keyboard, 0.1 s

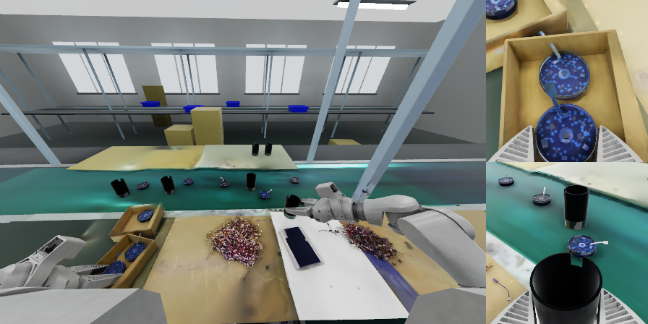R 231 485 444, -55 58 60, 74 0 67, 66. L -431 535 205, 15 88 46, 95 1 -32, 63. Base. Camera 573, 0 50 87, 100 0 0

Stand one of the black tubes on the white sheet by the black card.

R> f2 x40 L> x40
